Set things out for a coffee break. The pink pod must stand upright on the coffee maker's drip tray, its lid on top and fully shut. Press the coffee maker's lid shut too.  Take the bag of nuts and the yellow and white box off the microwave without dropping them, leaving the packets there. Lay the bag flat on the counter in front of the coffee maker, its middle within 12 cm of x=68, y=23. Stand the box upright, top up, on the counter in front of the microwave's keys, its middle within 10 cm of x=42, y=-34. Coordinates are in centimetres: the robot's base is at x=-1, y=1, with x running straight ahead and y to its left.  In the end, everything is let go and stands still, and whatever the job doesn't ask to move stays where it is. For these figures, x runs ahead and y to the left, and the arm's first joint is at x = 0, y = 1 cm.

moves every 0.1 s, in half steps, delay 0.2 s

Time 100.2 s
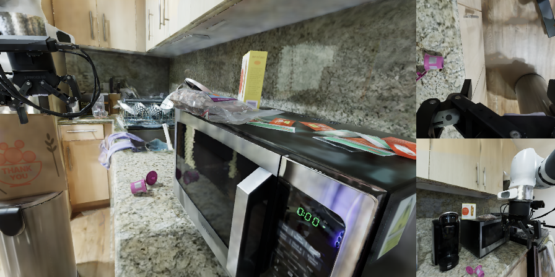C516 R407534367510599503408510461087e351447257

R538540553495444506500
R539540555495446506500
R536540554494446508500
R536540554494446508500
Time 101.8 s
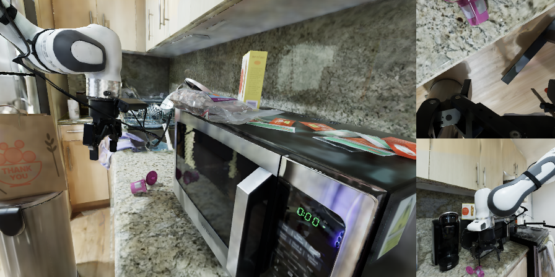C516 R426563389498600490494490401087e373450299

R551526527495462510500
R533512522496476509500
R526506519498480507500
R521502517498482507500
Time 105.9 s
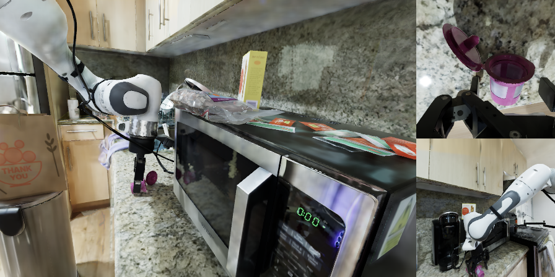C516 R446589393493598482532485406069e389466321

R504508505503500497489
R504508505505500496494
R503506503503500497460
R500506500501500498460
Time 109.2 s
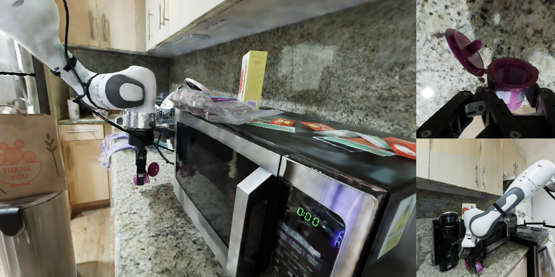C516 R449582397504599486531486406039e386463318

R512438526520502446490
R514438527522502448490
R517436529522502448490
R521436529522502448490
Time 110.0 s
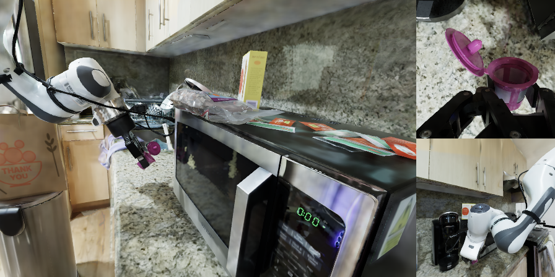C516 R453570404554584502526486405039e376456311

R561450537527502449490
R566452541526502447490
R569456545526502447490
R555460540520504461490
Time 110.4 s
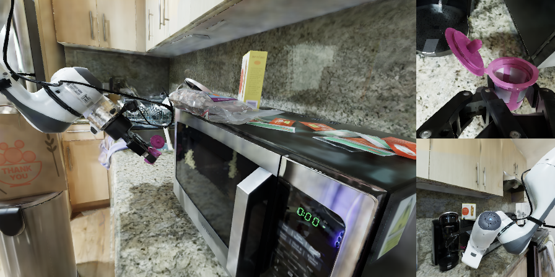C516 R459566406573568510524488404039e374456312

R555456545518504461490
R556448548517504460490
R558446548519502457490
R546452545515502466490
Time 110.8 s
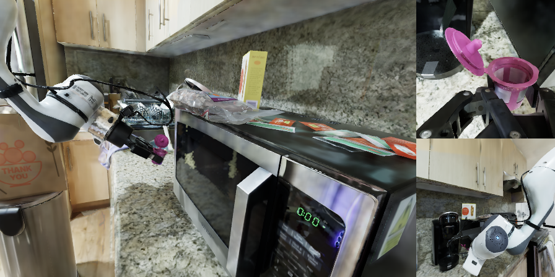C516 R465566407583554514522491403039e374458316

R542454544514502471490
R540450545515502473490
R542448544516500470490
R540450545516500470490
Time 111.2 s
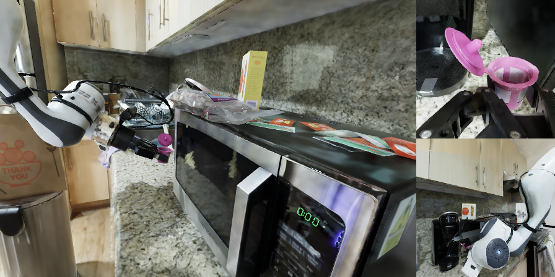C516 R469565408589543516521492403039e373460319

R539450543514500471490
R538452543514500471490
R531452543514500475490
R526454540513500480490
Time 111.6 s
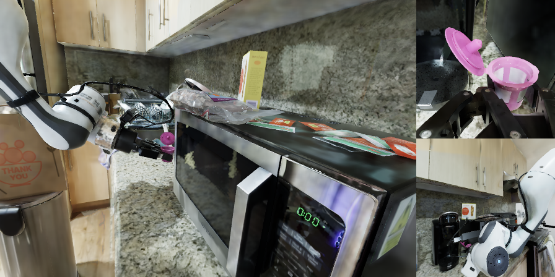C516 R472564409592535517521493402039e373461321

R522454539512500484490
R519452538511500486490
R519452536511500486490
R519454536511500486490
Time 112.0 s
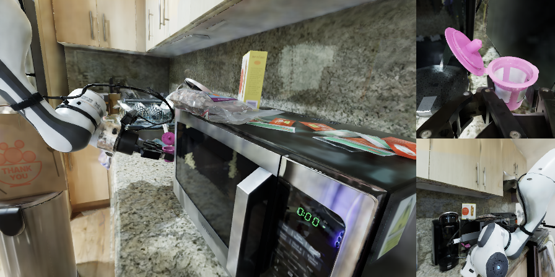C516 R473564410593531517520494402039e373463323

R513464532507500490490
R508478521504500493490
R505492511
hold
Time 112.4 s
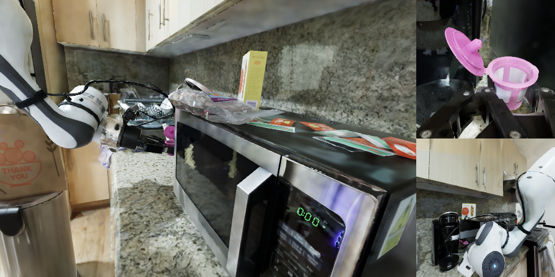C516 R475558413595526518520496402039e372463324

hold
hold
hold
hold
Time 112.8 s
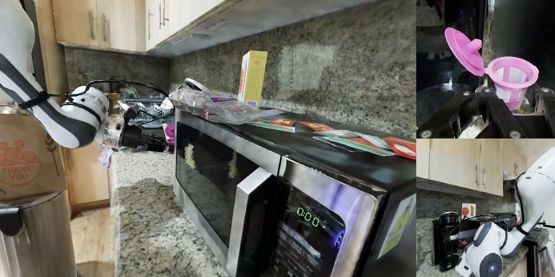C516 R476558415595525518520497402039e372464325

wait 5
R526500509
R552500522499500504490
R555502526
R570508540498498507490
R575514551496498507490
R560518547496498507490
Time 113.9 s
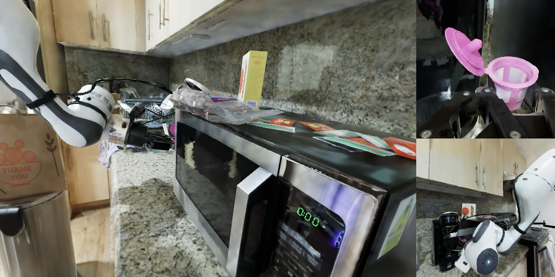C516 R481556416595524518519498402039e374465326

R545520562498500507490
R531520578498500507490
R510518593498500507490
R497518597498498507490
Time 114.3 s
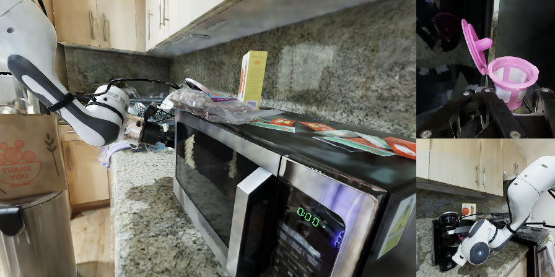C516 R489555421595525518519498402039e378470330

R496520572498498507490
R494518564498498507490
R495514556498500507490
R496512551498502507490
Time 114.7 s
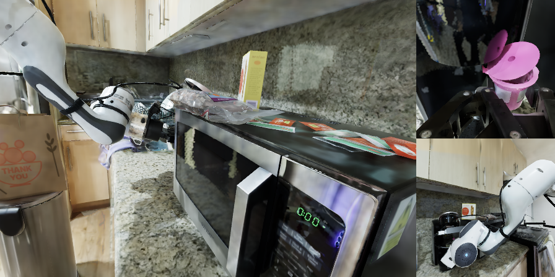C516 R489556432595526519520498402039e379475335

R498500542497502505490
R500492535
R503484524
R503480518
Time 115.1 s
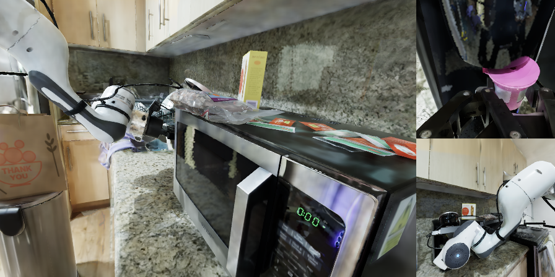C516 R487554439594526520521498402039e379478337

R503490510497504505490
R505490509
R504490507
R504490507
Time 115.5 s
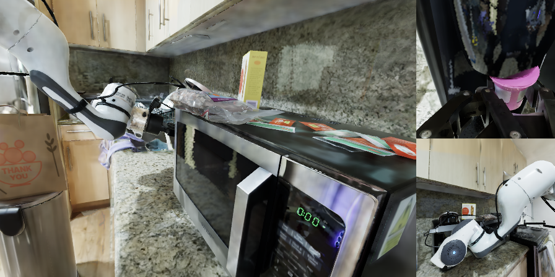C516 R487553441594527519521498402039e379478337

R504490507
R504490507
R504490507
R504492505
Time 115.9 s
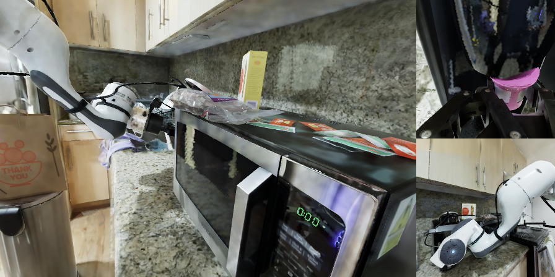C516 R487553441594528519520498402039e379478337

R504492505
R504492505
R503492503
R503494503
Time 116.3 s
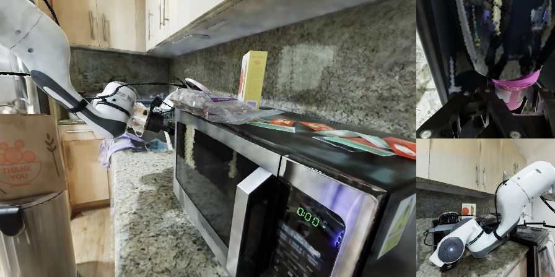C516 R487552441594529518520497402039e380478337

R503494503
R502494501
R502494501
R502494501
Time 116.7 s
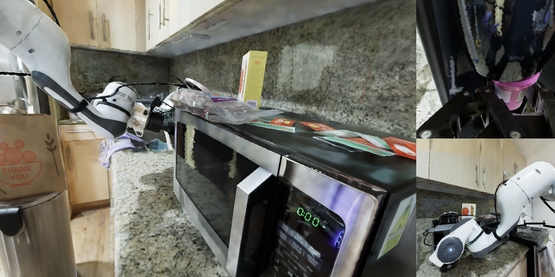C516 R487552441594529518520497402039e380479337

R502494499
R502496499
R500496500
R500496500
R500496500
R500496500
R500496500
R500496500
R500494500
R500492500
R500492500
R500492500
R502514499
R502534499
R502564501
R502594501
R500610500
R496626495
R496628493504500505490
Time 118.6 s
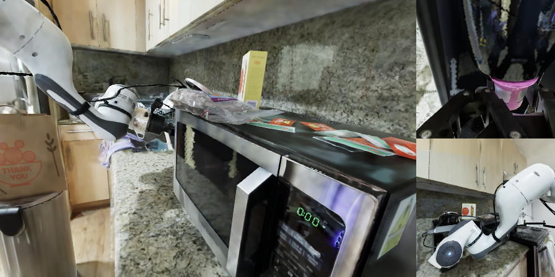C516 R488554442595526518520496402039e380481339

R495618491504500507490
R495608491504500507490
R495594489502500508490
R495586489502500508490
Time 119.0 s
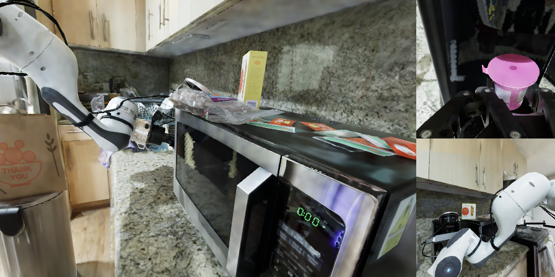C516 R488564443595525518520495402039e381486342

R494582487502502508490
R492580486505502509490
R492580486505502509490
R491576484503500510490
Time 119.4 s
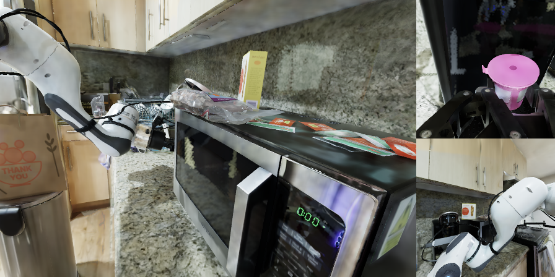C516 R489568444595525518520495402039e382489344

R491574484503500510490
R491572484503500510490
R491570484503502510490
R491568484503502510490
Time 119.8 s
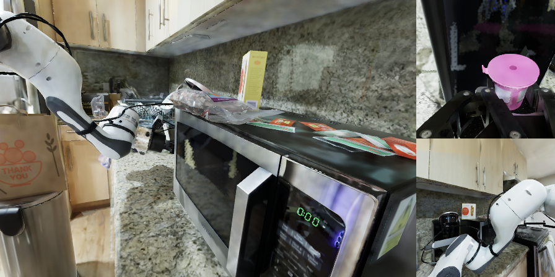C516 R489571444595525519520495402039e382491344

R491566484503502510490
R491566482503502510490
R491566482503502510490
R491558482503502510490
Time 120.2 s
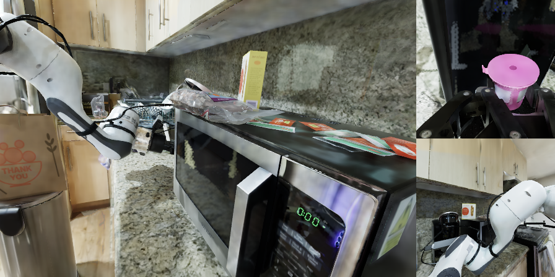C516 R489572444595525519520495402039e382492345

R492542488502500508514
R493522492502500506500
R494506495501498504513
R495502497499498504506
